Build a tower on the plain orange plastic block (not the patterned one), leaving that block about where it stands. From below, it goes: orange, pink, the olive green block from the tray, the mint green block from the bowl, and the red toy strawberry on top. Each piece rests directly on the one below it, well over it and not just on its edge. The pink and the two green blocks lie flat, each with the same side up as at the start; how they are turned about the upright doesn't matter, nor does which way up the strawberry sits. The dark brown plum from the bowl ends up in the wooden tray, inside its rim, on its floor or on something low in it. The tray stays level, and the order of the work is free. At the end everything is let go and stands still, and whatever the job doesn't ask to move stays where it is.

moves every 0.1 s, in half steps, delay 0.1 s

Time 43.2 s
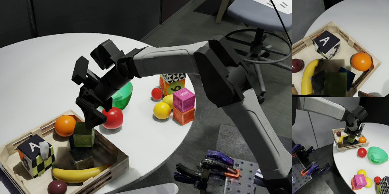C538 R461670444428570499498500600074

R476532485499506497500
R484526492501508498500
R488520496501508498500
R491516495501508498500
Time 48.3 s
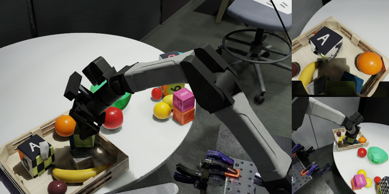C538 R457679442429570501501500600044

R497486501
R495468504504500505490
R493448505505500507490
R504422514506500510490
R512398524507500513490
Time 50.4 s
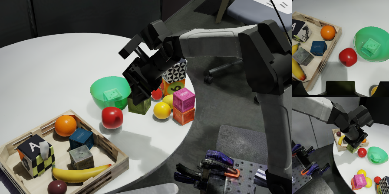C538 R500659459439576524540503592044

R554452574518534514490
R538452570519528515490
R540450573520530513490
R547452570519532512490
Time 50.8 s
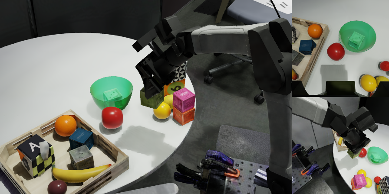C538 R509658465443576532552503586044

R559452572519534512490
R547456565519528512490
R551456566519530510490
R553458566518530509490
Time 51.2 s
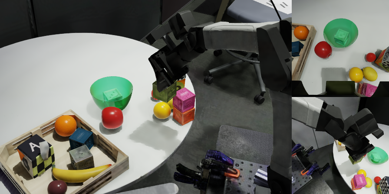C538 R519656470448576539562502578044

R565458570516534508490
R551460563516528508490
R546474563516528508490
R535484557516524508490
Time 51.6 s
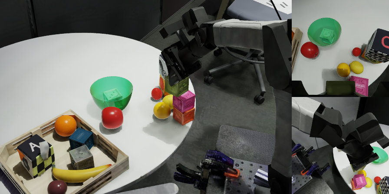C538 R529655476453576546572502570044

R531490557516524508490
R532492560519524508490
R525490563520522509490
R512484558520516509490
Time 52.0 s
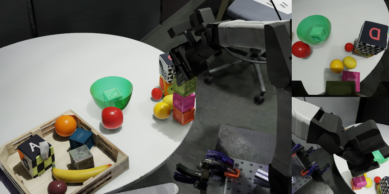C538 R535658478458577548577503563044

R502488556520512509490
R496492554520510509490
R496498554520510509490
R497506553519510508490
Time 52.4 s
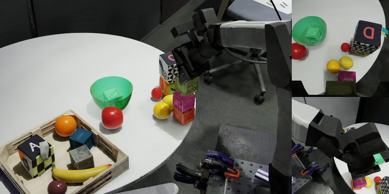C538 R535658479458576550579503562044

R499510554519510508490
R499512554517510507490
R499510554517510507490
R498508551517508507490
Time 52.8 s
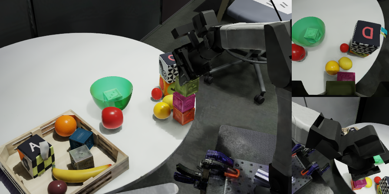C538 R536659480459576551579502561044

R497504548517508507490
R496502546515508506490
R496500546515508506490
R496500546515508506490
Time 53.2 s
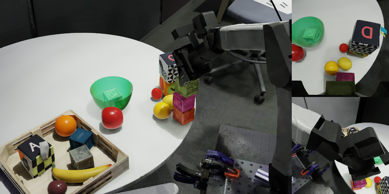C538 R536660480459575552580502560044

R495498543515506506490
R495492536515504506490
R494486528513502505490
R493484521512500504490
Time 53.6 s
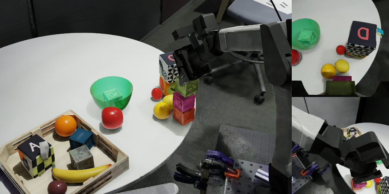C538 R536661484460573555582501558044

R494488515508500502490
R496492507
R499496502
hold
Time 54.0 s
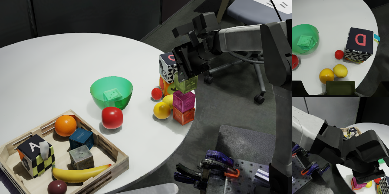C538 R536660486459571558582500558044

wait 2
R499510497
R499520497
R499526497
R499524497
R499524497
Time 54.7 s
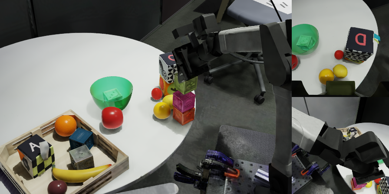C538 R536662486459571558582500558044

R498522499
R498522499
R499526497
R499524497
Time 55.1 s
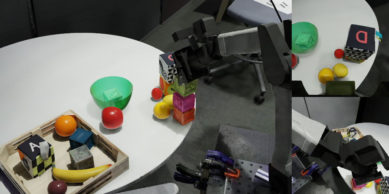C538 R536664486459571558582500558044

R499516497
R498510499
R498506499
R498506499
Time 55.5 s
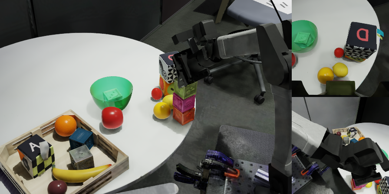C538 R536665486459570558582500558044

R499506497500498500531
R499508497498500499531
R500508496498500499524
R499506497
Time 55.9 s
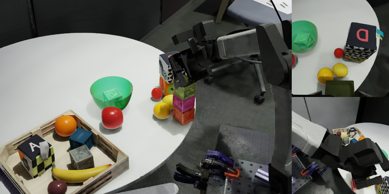C538 R536666486459570558582500558075

R499504497
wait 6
R496482500
R491464500
R488434505
R485404512
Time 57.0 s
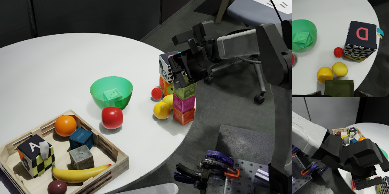C538 R536665486460572557582500557074

R454408514
R430432508503502504500
R421468495
R421510488493506501492
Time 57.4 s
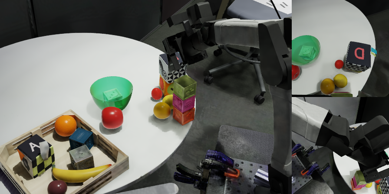C538 R527652490458566562582499557074

R427530493494510499492
R428530500497512501500
R445508510503510504500
R438492519508510506500
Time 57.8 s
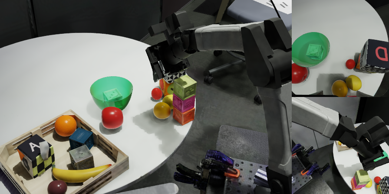C538 R516662487462572558583500556067

R429484528513510509500
R412488533517512511500
R427486523513508509500
R425494517511508508500
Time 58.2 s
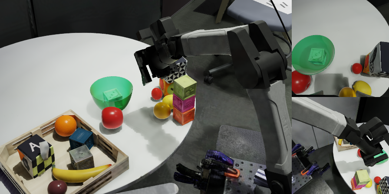C538 R506666488463570561585499553066

R424494523511510508500
R412494530515510510500
R429488523513508509500
R433490516511506508500
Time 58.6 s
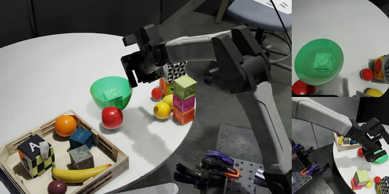C538 R496670490465568564587498550066

R439488517511508508500
R438486524511508510500
R441488518511506510500
R446488512509504509500
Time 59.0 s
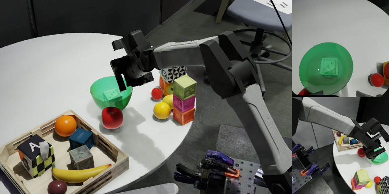C538 R489673491466566566588498547066

R459482513508504506500
R464478513508504506500
R466476514507502508500
R468478510505502507500
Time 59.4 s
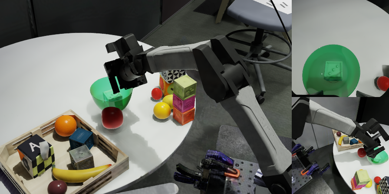C538 R485674492466565568589498546066

R467484507504502505500
R466486505504500505500
R467488503
R475488500
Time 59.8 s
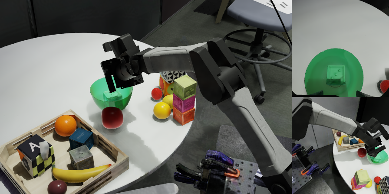C538 R482675493466564569589498545066

R481486501
R487484500
R487482500
R487482500
R487482500
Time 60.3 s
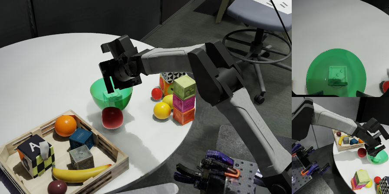C538 R481675493466563570589498545066

R489486499
R495494497
R500504496
R505506496
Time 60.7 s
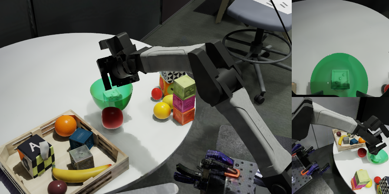C538 R479672493464562570589499546066

R504506497
hold
hold
hold
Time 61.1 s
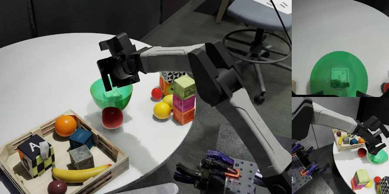C538 R479673493465563570589499546066

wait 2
R498508517
R494516533
R486534552
R484548552
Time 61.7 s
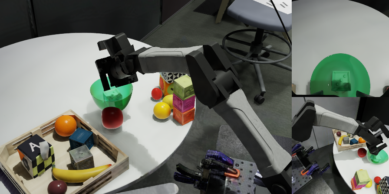C538 R476674496464561571589499546066

R492550545
R505550534496500495500
R511544526494498494500
R510530519
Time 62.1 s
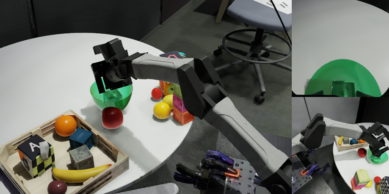C538 R473683502465562571589499545066

R509524516
R510522512
R509520514
R510518512
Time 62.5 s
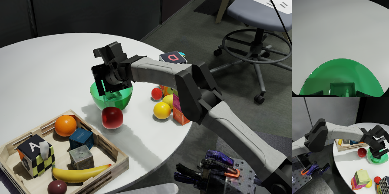C538 R472686503466562570590499544066

R511518510
R510518512
R507518513
R508516515
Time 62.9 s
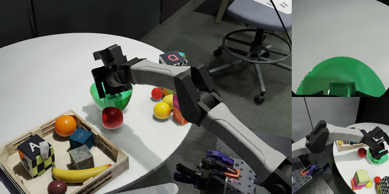C538 R472689503466563570590499544066

R509510514
R510506512
R509502509
R509502509
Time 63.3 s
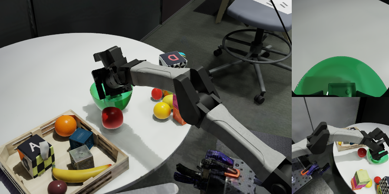C538 R473690504467563570590499544066

R509502509
R507502508
R507502508
R505502507
R501502503502498501464
R497502501502498501464
